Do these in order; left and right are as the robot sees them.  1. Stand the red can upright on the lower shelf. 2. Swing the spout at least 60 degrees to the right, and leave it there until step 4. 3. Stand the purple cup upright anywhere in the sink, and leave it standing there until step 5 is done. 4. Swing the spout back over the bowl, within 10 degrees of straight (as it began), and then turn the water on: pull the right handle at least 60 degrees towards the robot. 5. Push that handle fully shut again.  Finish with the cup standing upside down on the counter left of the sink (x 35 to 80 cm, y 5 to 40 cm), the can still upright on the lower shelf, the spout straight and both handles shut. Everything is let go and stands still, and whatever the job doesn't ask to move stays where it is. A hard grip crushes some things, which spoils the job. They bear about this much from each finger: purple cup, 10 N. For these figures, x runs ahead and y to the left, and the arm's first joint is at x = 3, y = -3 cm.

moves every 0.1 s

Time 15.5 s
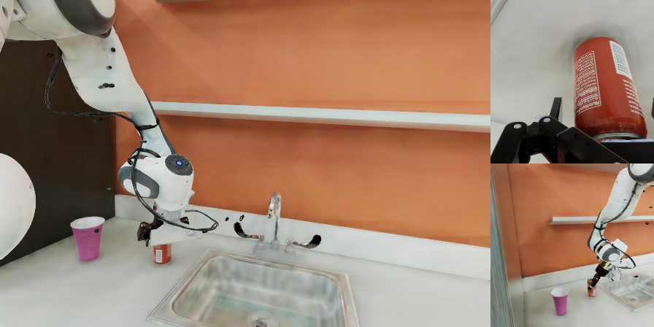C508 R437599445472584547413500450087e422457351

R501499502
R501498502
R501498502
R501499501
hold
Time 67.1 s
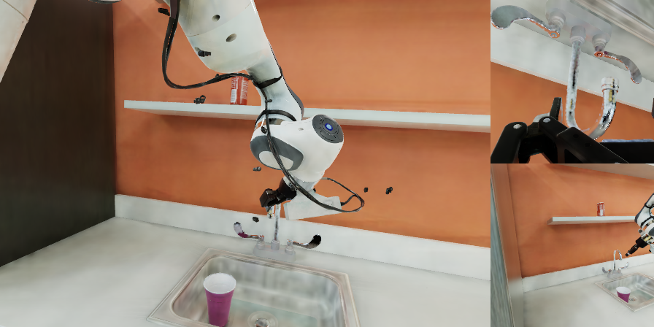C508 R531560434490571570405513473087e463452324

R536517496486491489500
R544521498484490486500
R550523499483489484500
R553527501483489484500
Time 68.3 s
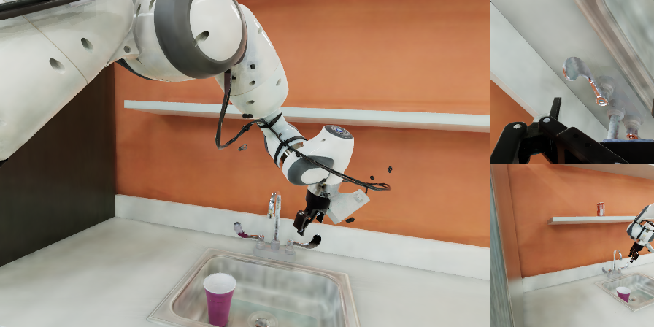C508 R556579442501589546423530443087e475472341

R518541524496503497500
R518544523497503497500
R517542521497503497500
R510542512497504497500
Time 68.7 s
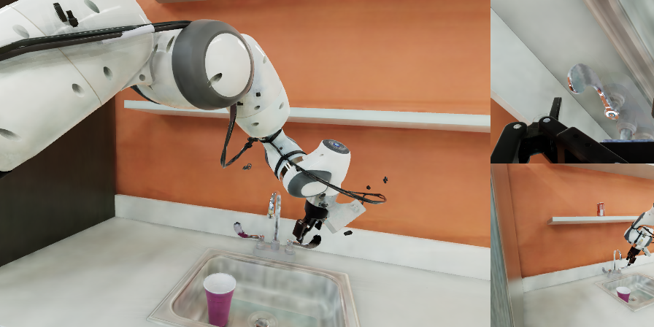C508 R557587447500589546423530443087e477480345

R503540503497504498500
R495531490497506499500
R489522482497507499500
R482514475498508501500
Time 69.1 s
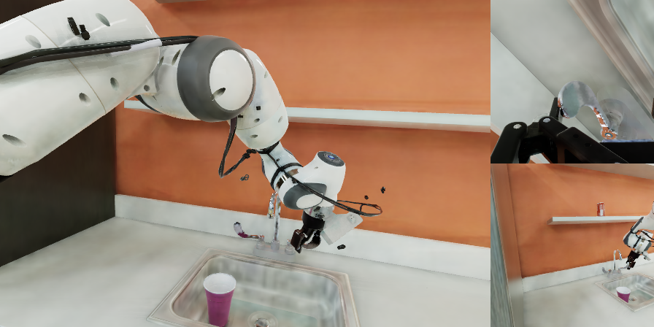C508 R556595446503589545422530445087e478483346

R473509470498509503500
R466505469498510504500
R463503469498509504500
R470503475497508503500
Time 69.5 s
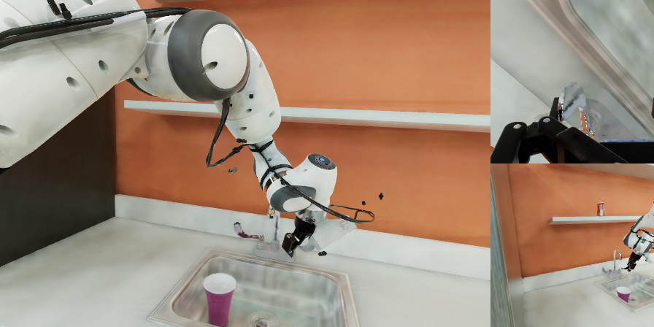C508 R550596441504589546418529451087e476477345

R471503479497507503500
R474503483498507503500
R476503486498507502500
R479503488498507502500
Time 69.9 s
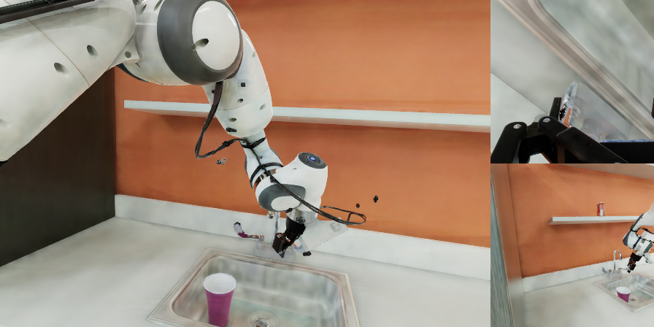C508 R542595437503589545415526454087e473472343

R482504490498506502500
R485504491498506501500
R486504492498506501500
R487504493498506501500
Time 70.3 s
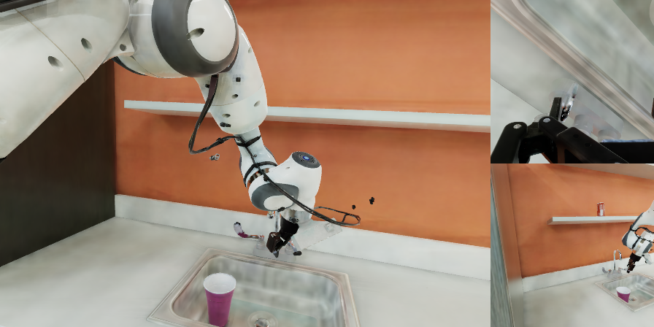C508 R539595436502589545413524456087e471470342

R487504493498505501500
R489504493498505501500
R492505494498504500500
R494505494498504500500
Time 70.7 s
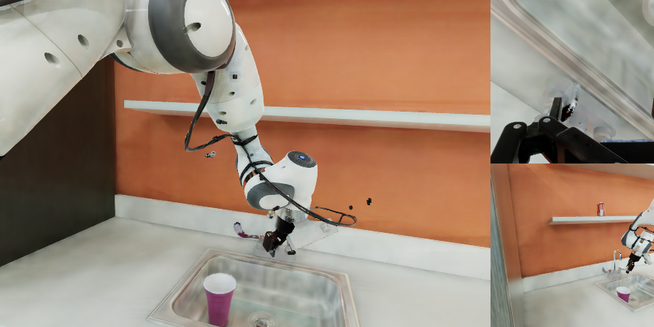C508 R536595436502589545412523458087e470469342

R496505494498504500500
R497505494498504500500
R497505494498503500500
R498505495498503500500
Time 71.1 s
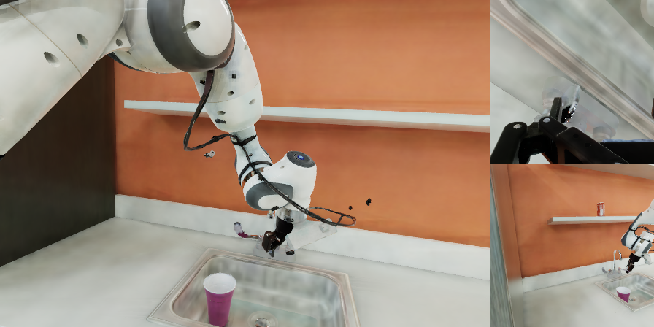C508 R536595436503589545412523459087e470468342

R498505495498503499500
R499504496
R500503497
R500501498
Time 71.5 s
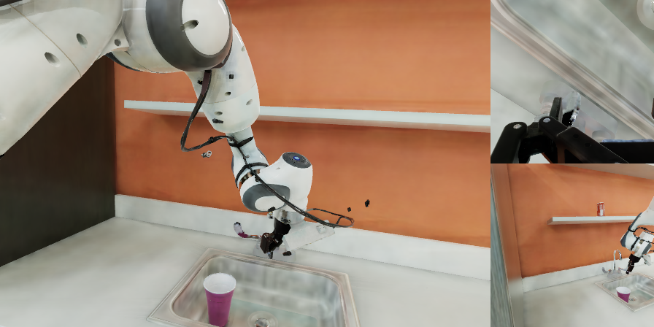C508 R535596435504590543411523461087e469468342

hold
hold
R502498501
R502498502
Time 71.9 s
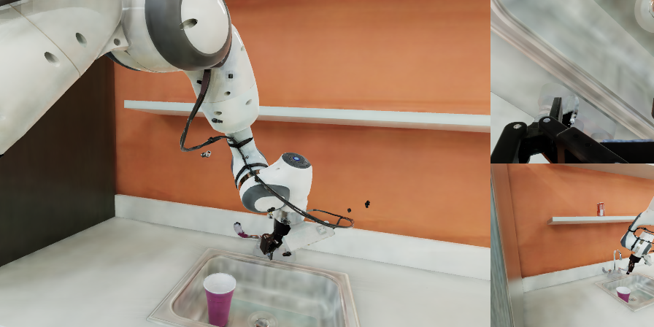C508 R535597434504590543411523461087e469468343

R502498502
R501499502
hold
hold
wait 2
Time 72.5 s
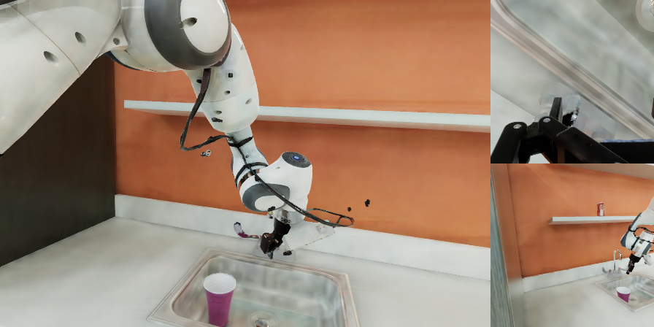C508 R535596434505590543411523461087e469468342

hold
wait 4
R511497508
R521493514
R532491521
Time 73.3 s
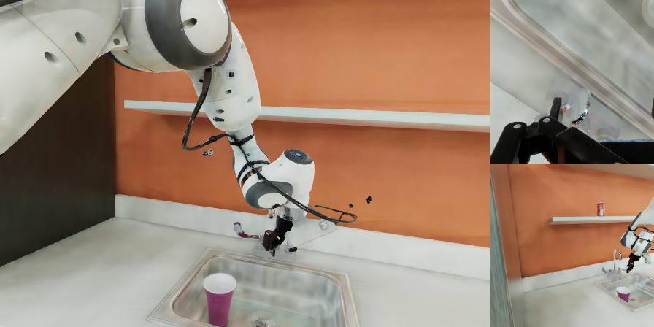C508 R538594436505590543411524460087e469468343

R539491525
R536495524
R538500520500498500500
R540504515500496499500
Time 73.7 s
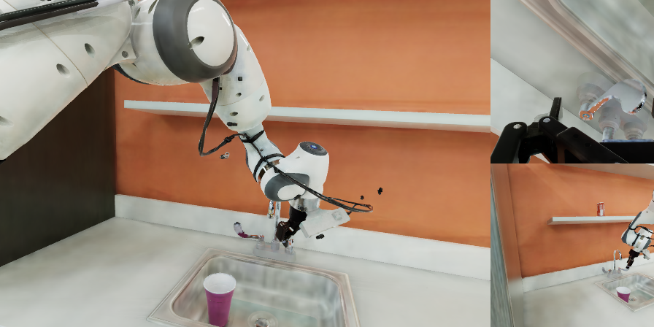C508 R546590441505590543412524460087e471472345

R543506512500494498500
R546507512500492498500
R547506516500490497500
R546506519500490496500
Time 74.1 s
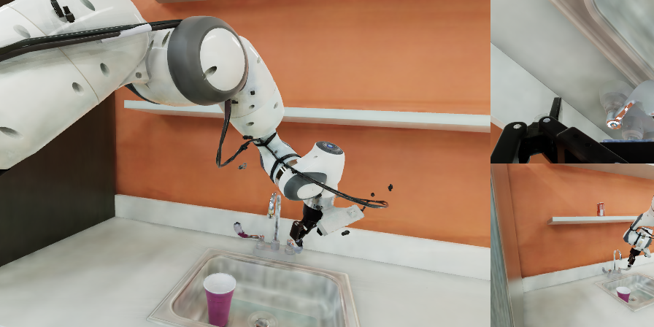C508 R558589445505590542415526454087e476480347

R537506517501492497500
R531507520501492497500
R525507520501492497500
R523506519501492497500
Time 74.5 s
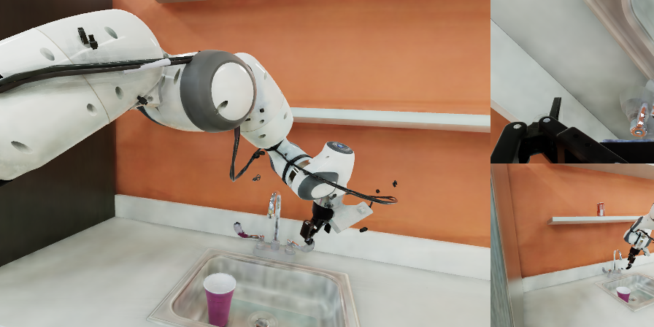C508 R565589449505591542418528449087e479489349

R521506517501493497500
R517506514501494498500
R515505512501495498500
R513505511501495498500
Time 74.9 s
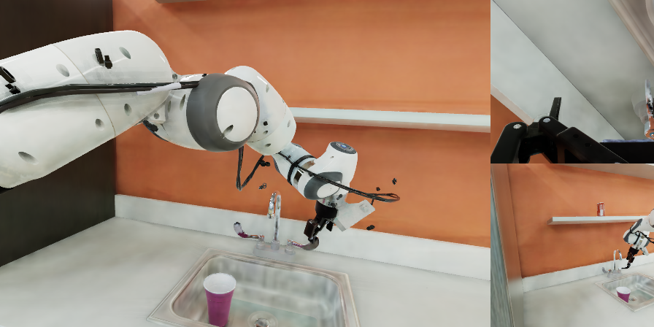C508 R569589453504590542421529447087e481495350

R513505510501495498500
R512505510501495498500
R512505511501495498500
R511505509501496498500
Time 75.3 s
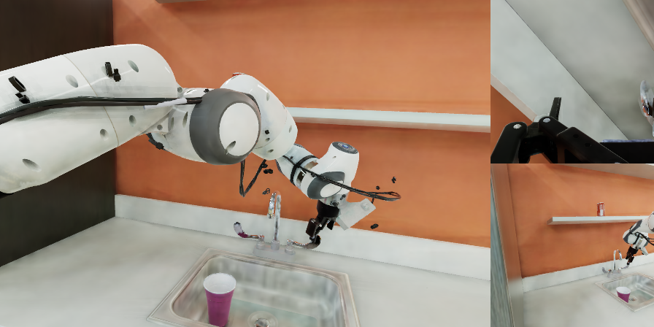C508 R570589455504590543422529445087e481499351

R510505506501496498500
R508505504501497498500
R507505502501497498500
R507505502
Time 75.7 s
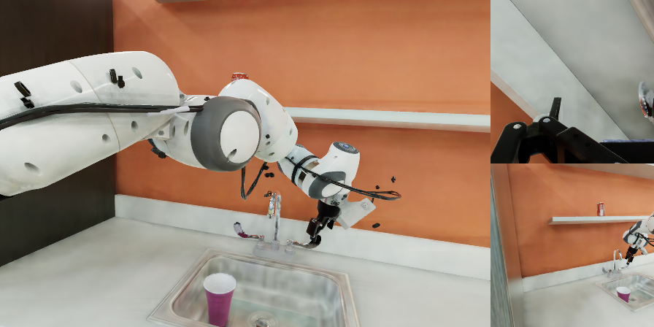C508 R571589456503590543423529444087e482502352

R507505502
R508505502
R508505502
R508505502
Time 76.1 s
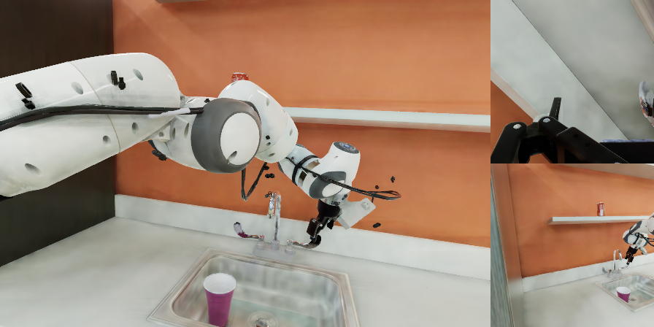C508 R570589456503591542423529443087e482502352

R508505501
R505496495
R502487488
R494480478501498500500
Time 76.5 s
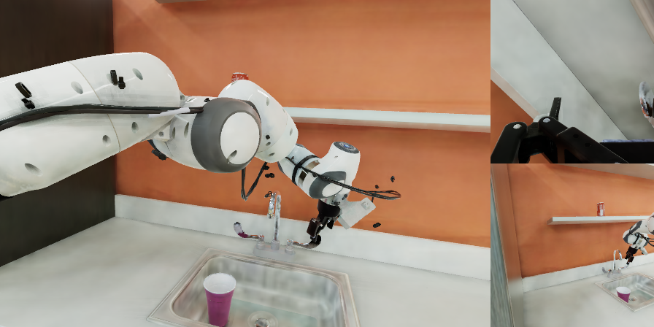C508 R571589456503590543424530442087e482501351

R485473468502496503500
R479472464501495505500
R466481462502491510500
R454491462503488514500
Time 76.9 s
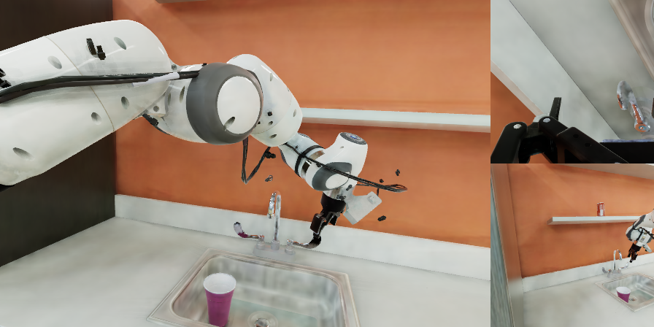C508 R569583448499591542426528439087e482491347

R453499466503487514500
R451502466503486515500
R449503466503485516500
R452500472504487515500
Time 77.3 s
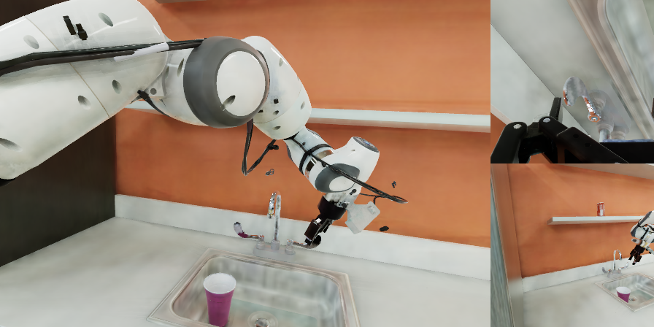C508 R560585440484590541430520431087e483485342

R452499472504486515500
R451498471504486516500
R455497474504487514500
R454497474505487515500
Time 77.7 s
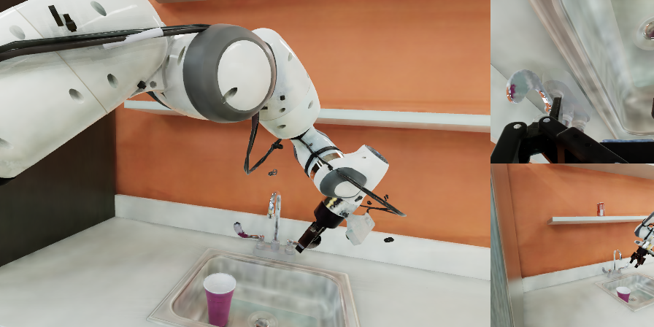C508 R548588431466586537439510421087e485483338

R452497473506486516500
R456496476506488514500
R456499476506487515500
R454501475506487515500
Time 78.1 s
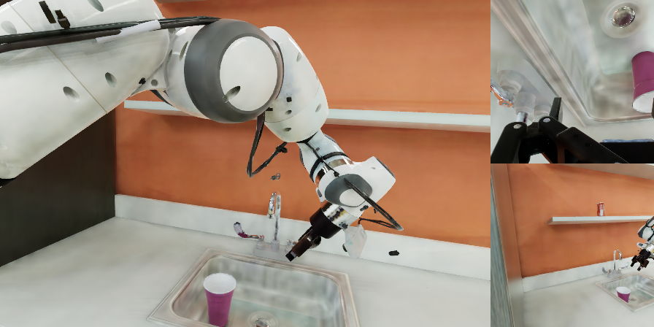C508 R539590424452581533447504415087e486483335

R458501479506488514500
R458508481506488514500
R458514482507487514500
R460516484507487514500
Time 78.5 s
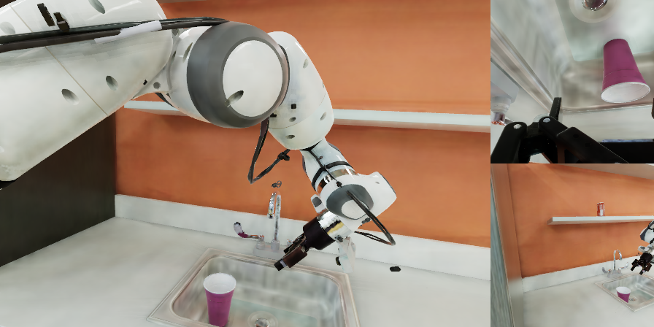C508 R527594416437573527459499409087e488484333

R464520486507488513500
R469519489506489511500
R474516492506490509500
R479512495505491508500
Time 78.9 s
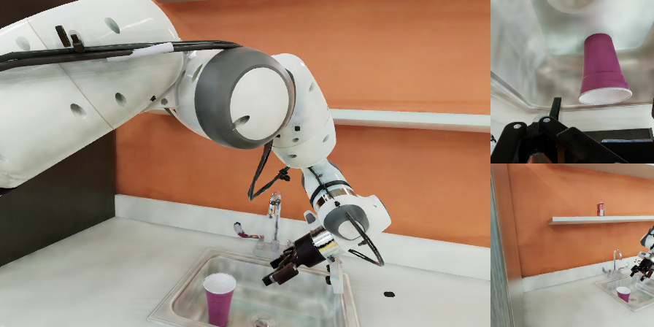C508 R519602412428566522468497405087e490489334

R485507497505493506500
R488505498505494505500
R490504499505495505500
R491503499505495505500
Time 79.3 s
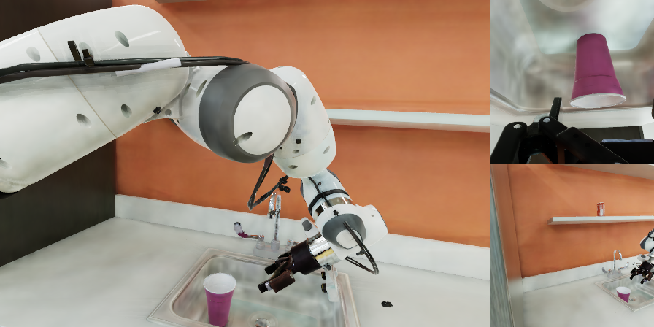C508 R516605411425563519472497404087e491493334

R491502500505496505500
R492503500505496504500
R492502500505496504500
R492501500505496504500
